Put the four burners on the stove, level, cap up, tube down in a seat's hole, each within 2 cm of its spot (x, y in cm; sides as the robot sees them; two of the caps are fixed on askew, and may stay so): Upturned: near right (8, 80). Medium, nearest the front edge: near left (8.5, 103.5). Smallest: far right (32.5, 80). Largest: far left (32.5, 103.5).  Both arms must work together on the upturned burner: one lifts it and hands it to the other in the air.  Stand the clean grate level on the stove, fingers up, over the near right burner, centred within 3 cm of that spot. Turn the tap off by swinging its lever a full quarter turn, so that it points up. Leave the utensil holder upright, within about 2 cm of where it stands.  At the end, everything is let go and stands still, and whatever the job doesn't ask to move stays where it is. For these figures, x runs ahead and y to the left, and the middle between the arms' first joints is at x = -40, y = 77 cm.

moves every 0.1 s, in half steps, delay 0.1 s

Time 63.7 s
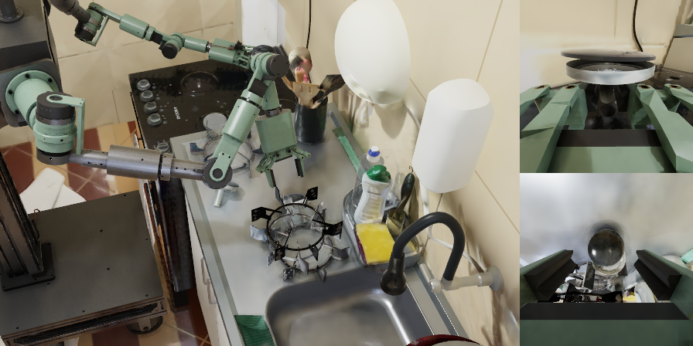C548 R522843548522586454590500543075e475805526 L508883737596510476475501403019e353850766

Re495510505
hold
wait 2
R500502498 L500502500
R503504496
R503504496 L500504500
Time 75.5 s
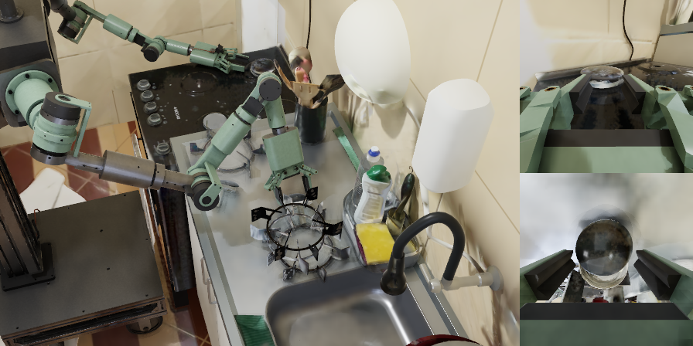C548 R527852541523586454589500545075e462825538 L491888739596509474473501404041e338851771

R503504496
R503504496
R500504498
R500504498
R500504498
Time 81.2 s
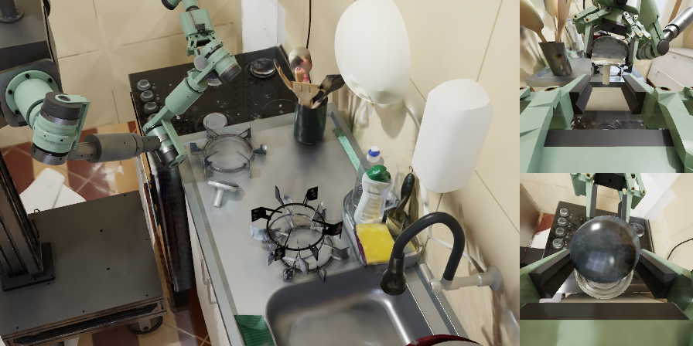C548 R465828653494575565593480531073e429828587 L463828665528522407404500471041e388781794

hold
hold
L504504484508500501491
L508510471516502500491
Re519508478 L515514452522502499495
Re526510471 L519518436528502500500
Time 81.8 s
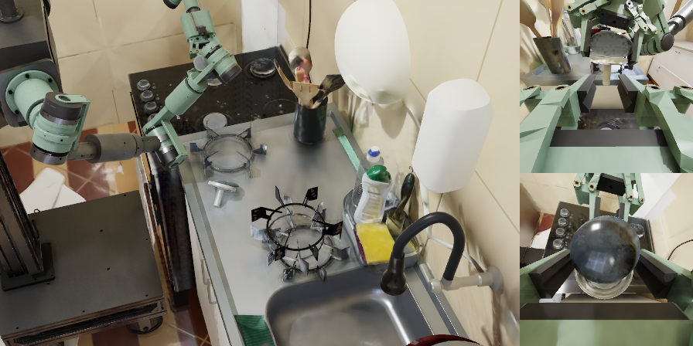C548 R465828653494575566593480531073e429829587 L464830661528529409404501471031e391777791

L516514438518502498500
L515508448506502497500
L509512461
Re529508466 L506508471
Re528508470 L502504484500500500469
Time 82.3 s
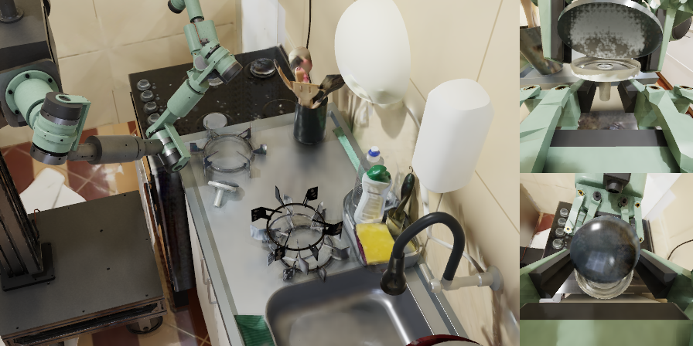C548 R465828653495575566593480531073e432830583 L468834647527539412404505473031e402771780

R504502497 L501502496500500500469
L500500500500500500481
L500500500500500500481
L500500500500500500481
R498500500500500500514
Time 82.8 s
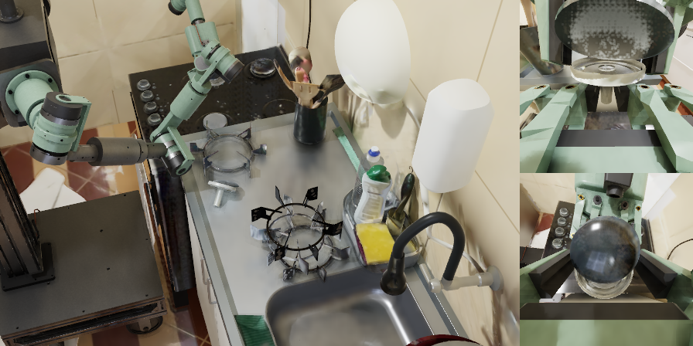C548 R466828653495576565593480531073e435830580 L469834646527540412404505472020e403772779

hold
hold
hold
hold
hold
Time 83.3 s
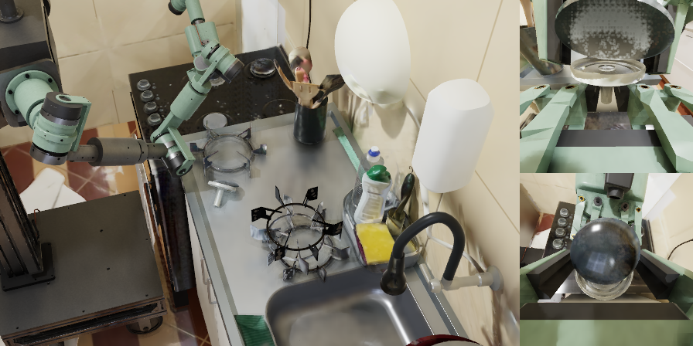C548 R466828653495575565593480531074e436830580 L469834646527539412404505473020e402772779

R502488488
R503476478
R513462449501498496500 L513510508498494500490
R521454422501494492500e563482452 L528518516496486497490
R537484402502488482500e564506416 L558540536494474497490
R553516390503482474500 L584556552490464497490
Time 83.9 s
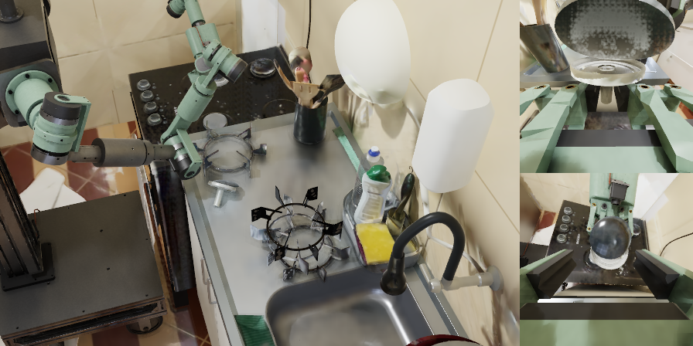C548 R469821640496575566590474535074e444828573 L473836649535537414406507465020e400781780

R557528389503482474467 L593564557488458496490
R555528388503482474467 L595570561488454496490
R555528388503482474475 L593574561488454496490
R555528388503482474494e511524372 L593574559486456496490
R544524383500482474506e507518370 L593572557486456496490
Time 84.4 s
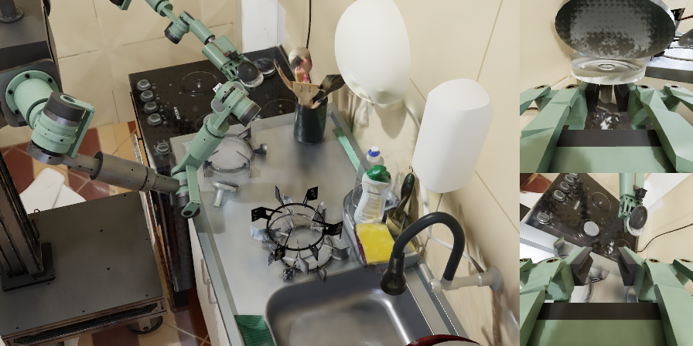C548 R483827610502573569572452549036e451835545 L501852665569526432428507430019e385822773

R535522378498482473500 L591570557488456496490
R515518375494480473500 L582572549488462496490
R499512375491480475500 L571570540488466496490
R482506377487482476500 L545568526492478497490
R470504377483482478500 L517578506496490499490
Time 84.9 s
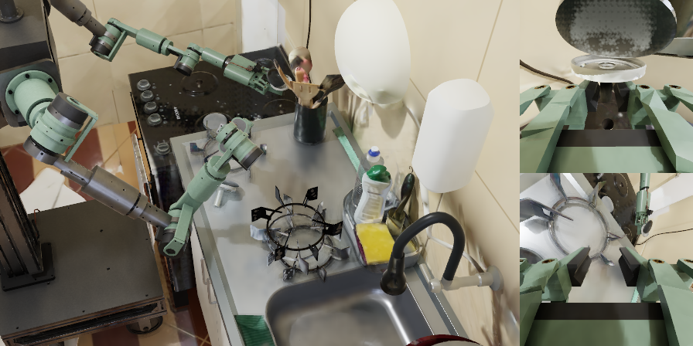C548 R488831578507575566547439564039e450837514 L524870679589517459458502409019e374850739

R464504380483482479500e477484386 L508554499
R461502382485484480500e464484378 L503534496
R457508403490490487500 L500512498
R454516425495496495500
R464514453
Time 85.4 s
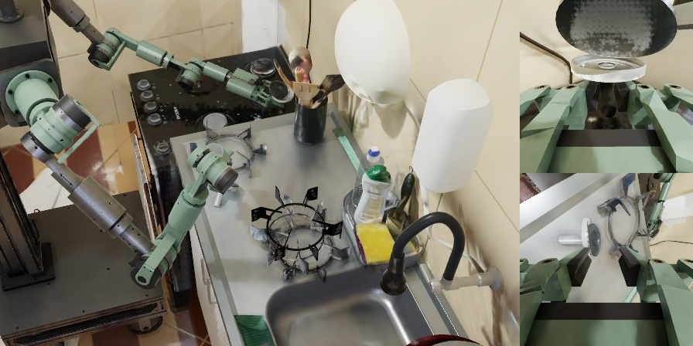C548 R476833547512581558526441576039e442835488 L525882680591517461461501408019e373852729

R477510475e466498453
R489504488e477496463
R499502496
R500500500
hold
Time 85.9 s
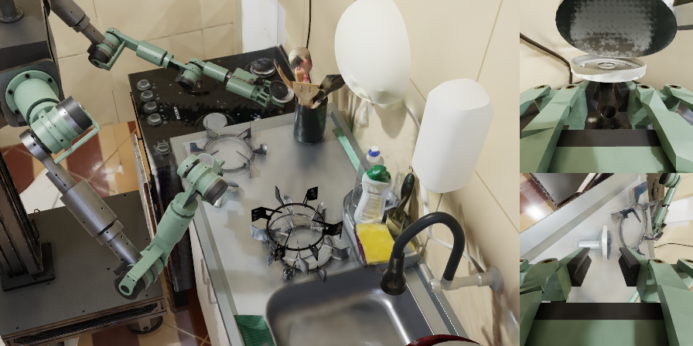C548 R473834544512581557526442577039e436836481 L525882680591517461461501408019e373852729

hold
R500502500
R502504502 L498502500
R502504502 L498504500
R502504502e494496487 L498504500
R502504502e494494485 L496504499
R500504502 L496504499
R500504502 L498504500
R500504502 L498504500
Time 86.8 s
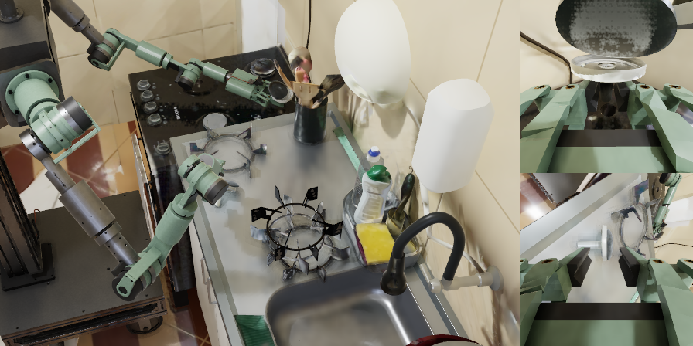C548 R474835544512581557526442577039e435836480 L525882680591516461461501408019e373852729

R502504502 L496506499
R502504502 L496504499
R502504502498500502500 L498504498
R502504502 L498504500
R499504504 L496504499
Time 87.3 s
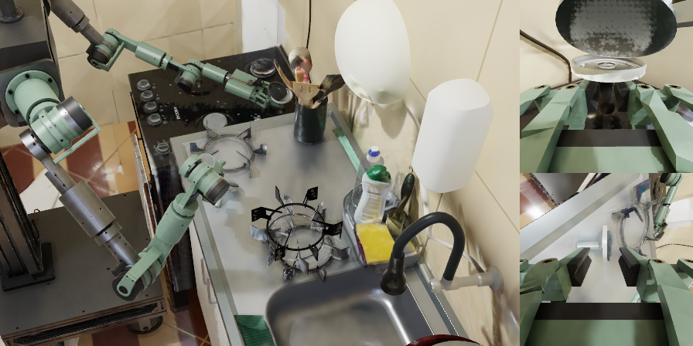C548 R474836545511581557526442577039e435836480 L524883680591516461461501408019e372853728

R500504502 L496506499
R502504502 L498506500
R502504502 L498504500
R502504502 L498504500
R501504504 L500506500
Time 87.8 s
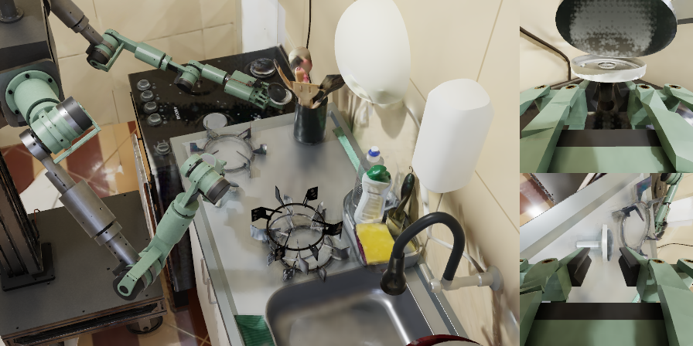C548 R474837546511582557527443577039e435836480 L524884680591516461461501408019e372853728

R499504504 L500506500
R500504502e495498491 L498504500
R502504502e495498491 L498506500
R502504502 L498506500
R502504502
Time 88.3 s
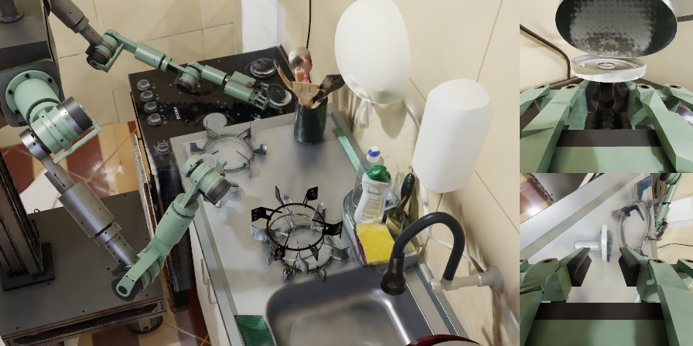C548 R474838547511582557527443577039e434836480 L523885680591516461461501408019e372853727

hold
R500504502 L500504500
R500504502 L500506500
R500504502 L500506500e503496508
R502504502 Le505496509
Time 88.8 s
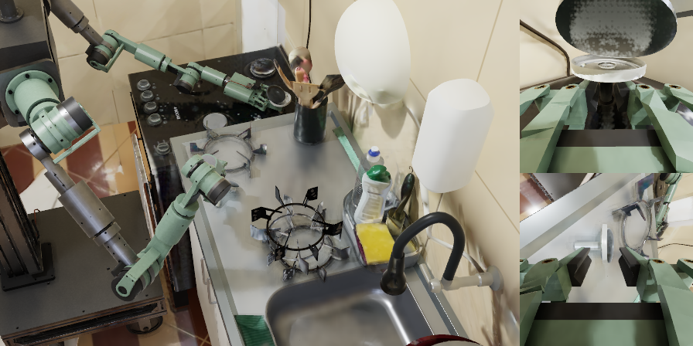C548 R475839547511582557527443577039e434837480 L523887680591517461460502408019e372853727

R502504502 L500504500
R500504502 L500506500
R499504504 L500504502
R501504504500498502500 L500504502
hold
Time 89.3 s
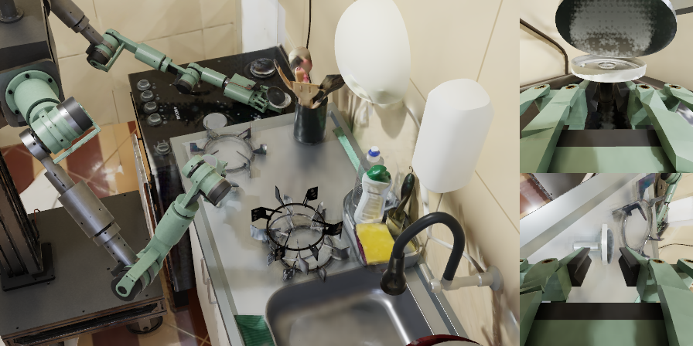C548 R475840548511582557527443578039e433837480 L523888680591517461460501408019e373852728

R500504500
R500504502 L500504500
R500504502 L500504500
R500504502 L500504498
R502504502 L500506500
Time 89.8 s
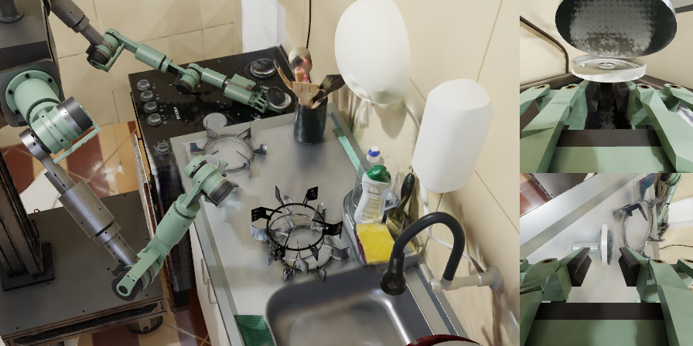C548 R475841548510582557527443578039e433838480 L523889680591516461460502408019e373852728

R501504504 L500504500
R499504504 L500504500
R500504502 L500504500
R502504502 L500504500
R502504502
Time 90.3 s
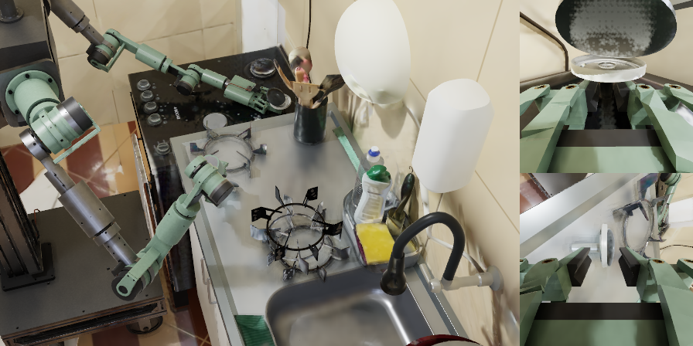C548 R475842549510582557527443578039e433838481 L523890680591517461460502408019e373852727

R500506502 L500502500
R499506504 L498504500
R499504504 L498504500
R500504502e495498491 L500504502
R502504502e495498491 L500504502
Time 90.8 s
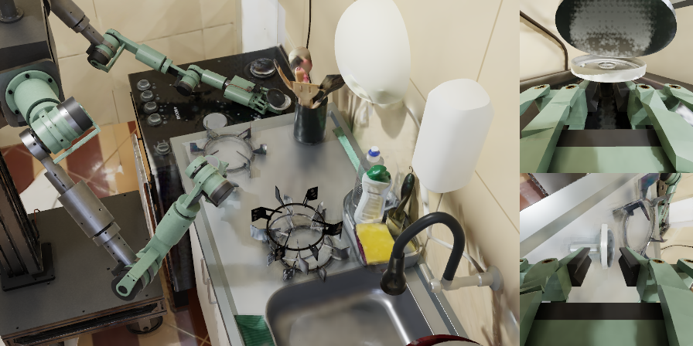C548 R475843550510582557527443578039e432839481 L523890680591516461460502408019e373852727

R502504502 L500504500
R500504502
R500504502
R502504502
R501504504
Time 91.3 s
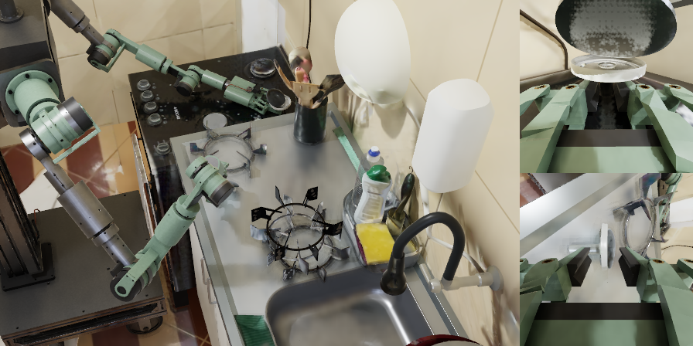C548 R475844550510582557526443578039e432839480 L523891680591516461460502408019e374852727

R499504504 Le503496510
R500504502 Le503496510
hold
hold
hold
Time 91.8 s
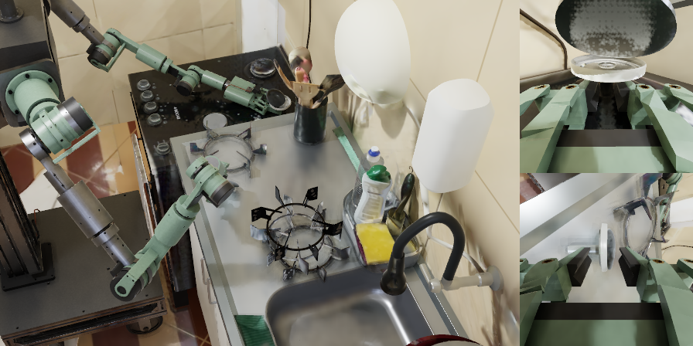C548 R475844551510582557527443578039e431839481 L523891680591516461461501408019e374852728

hold
hold
hold
hold
R500500500500500500462 L500500500500500500514
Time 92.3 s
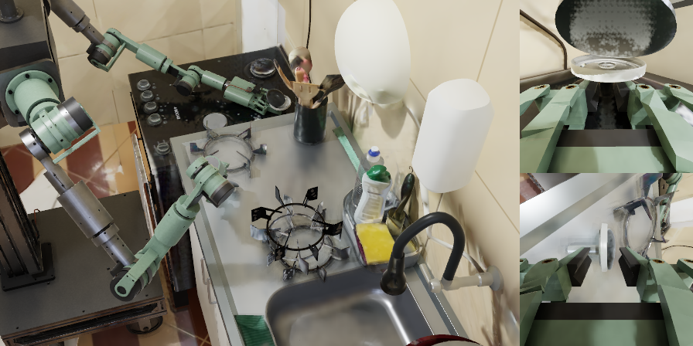C548 R475845551510582557526443578039e431839481 L523891680591516461461501408019e374852728

R500500500500500500462 L500500500500500500511
R500500500500500500474 L500500500500500500509
R500500500500500500488
R500500500500500500488
R500500500500500500488
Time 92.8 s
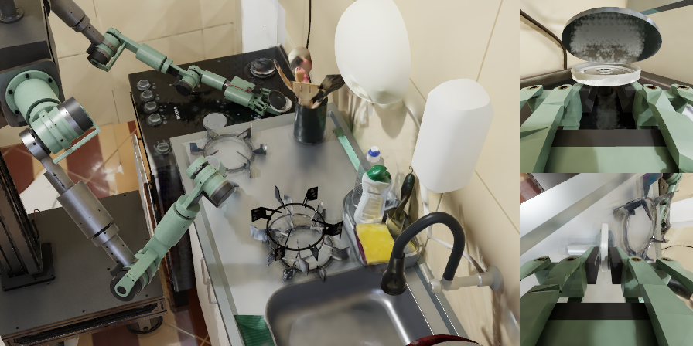C548 R475845551510582557526443578014e432838481 L523891680591516461460501408028e373852728

hold
R500482498 L492504503
R499466494 L485508506
R518432500 L479508509
R537404507 L476502511
R536410545506496497490 L470504516
R528428580513490496490 L463504517
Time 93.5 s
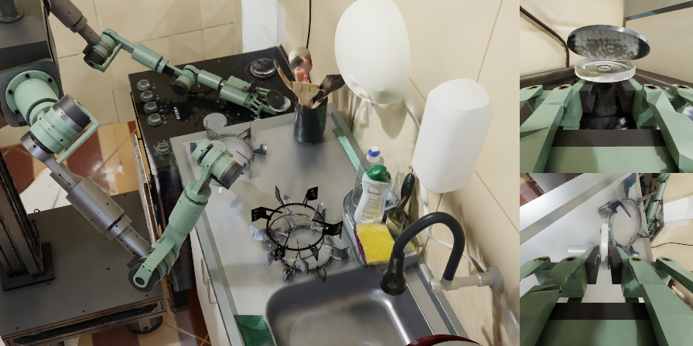C548 R481827554510581558526442577014e445831486 L518891682591515461460501408028e367855731

R507462610519486496490 L457502518
R491494626523484497490 L455504520
R484504631525482497490 L446498525
R482504631524482499490 L438486526
R483506629524484499490 L428454510493518495512
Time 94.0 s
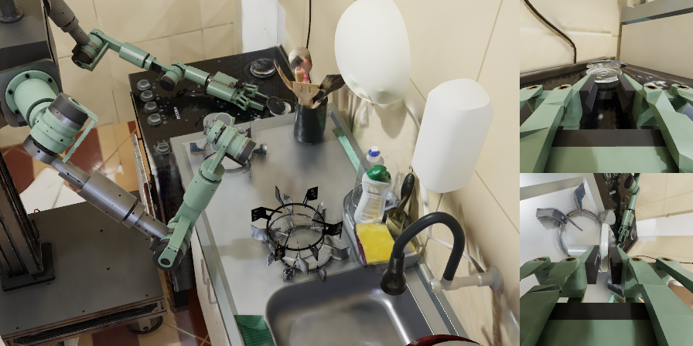C548 R480823583503569572514428568014e451834503 L506889686591515461460501408028e357858740

R483506629525484497490 L420426497485532490512e483460653
R481506629524484499490 L421412487484540486509
R480504631524484499490 L425406486482542483500
R482504631522482499490 L428402482482544481500
R482504631522482499490 L429398484480544481500
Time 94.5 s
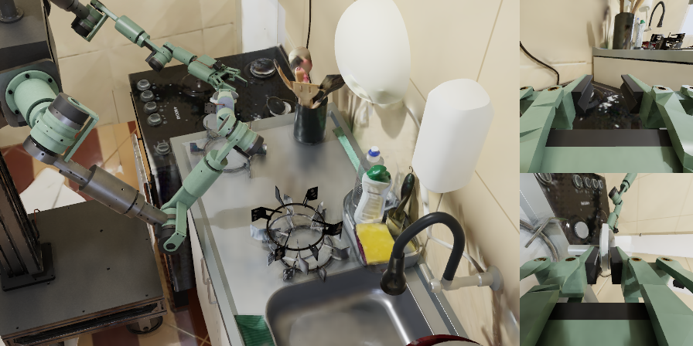C548 R475825622490549586502413550014e443845526 L483865683571495429429494430038e356845771

R483504627524484499490 L430398482482542481500
R481504629524484499490 L428398480482542483500
R483502611520486499490 L440414484486536486500
R483502593516488500490 L451428487488530486500
R492500561512492502490 L467452490491520491500
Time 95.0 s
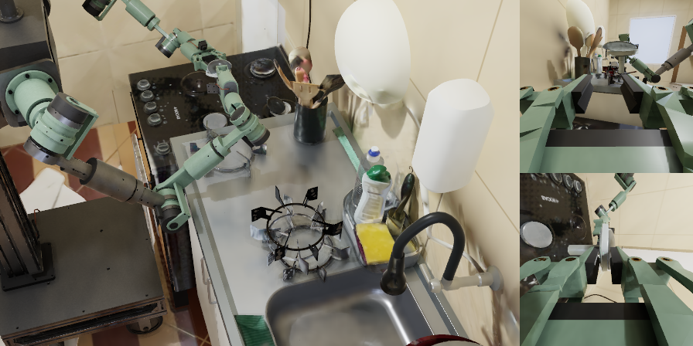C548 R471826650479533592495406533014e437847543 L466843679542476413409495458038e365834781

R495500538508496501490e501498510 L481472493495512495500
R498498518e504498499 L490488497498506498500
hold
hold
hold
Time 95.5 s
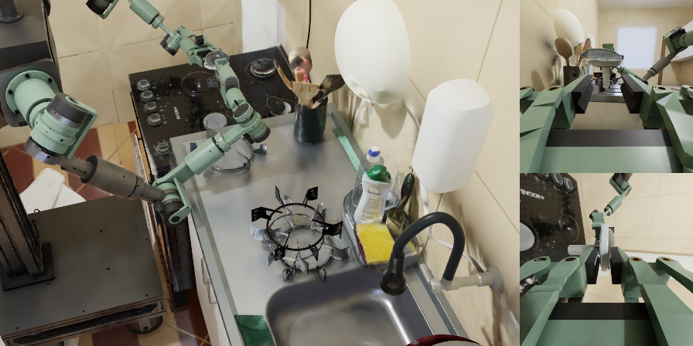C548 R470827658476528593494404528014e437847547 L463838677534471410406497465038e369832780

hold
L506498485500500500494
L512494469500500500494
L521488450500500500495
L527484435
L524478439
L519478448
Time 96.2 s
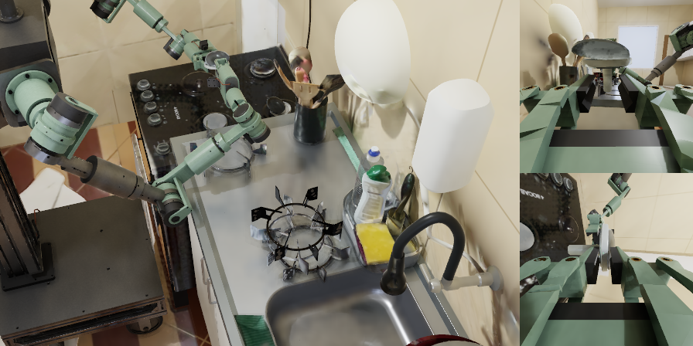C548 R470826658476528593494404528014e437847547 L468834665534472410406498465032e373833775

Re508498487 L513482463
Re508498487 L511486475
L506492487500500500468
L501498496500500500468
L500500500500500500481
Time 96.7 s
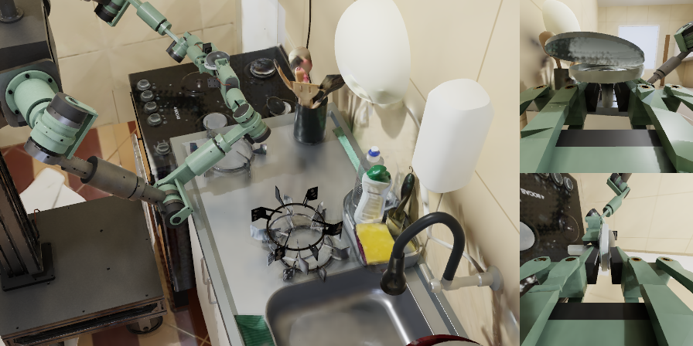C548 R470826657476528593494404528014e438847545 L470832659534472410406498465020e377833771

L500500500500500500481
L500500500500500502481
R500500500500500500533
R500500500500500500533
R498500500500500500528
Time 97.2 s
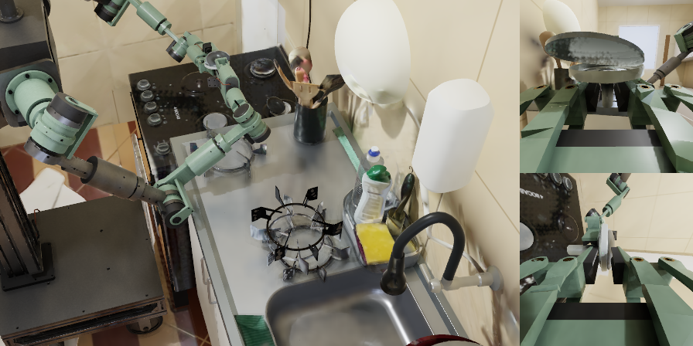C548 R470826657476528593494404527027e438847545 L470832659534472410406497465020e377833772

R500502500500500500509
hold
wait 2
R504494482
R509490465
R520486440497512510500 L494510515502496500490
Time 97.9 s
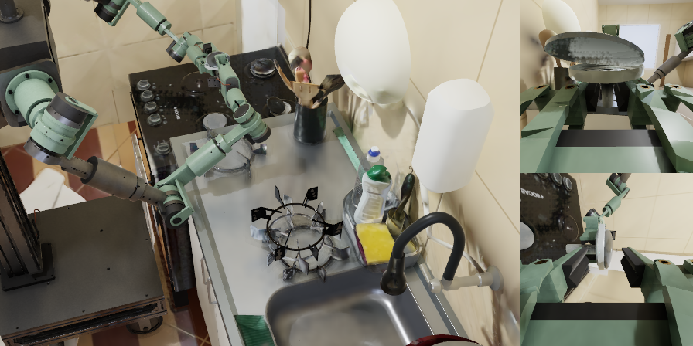C548 R471825655476528593494404527045e437847544 L470832659534473410406497465020e376833773

R529484419495524522500 L490520531506492503490
R529494433494536531500 L480542562511484506490
R524508455492548541500 L472558591515476508490
R525510463492552541496 L462566602515474510490
R529514464492550541500 L461570608515472512490
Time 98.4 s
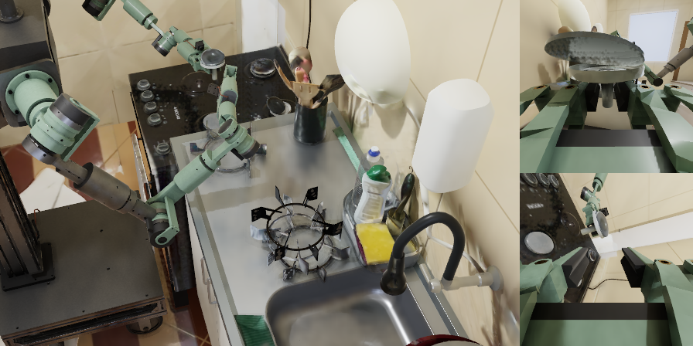C548 R478823639499530595531409529045e432852534 L465841673547482414412497452020e361834783

R531510464492550541500 L461570610517472512490
R529510466490550543500 L461570610517472510490
R533506468490550543500 L461574612517472512490
R536506471490550541500 L459572610517472512490
R528498471490550541500 L463572596515476510490
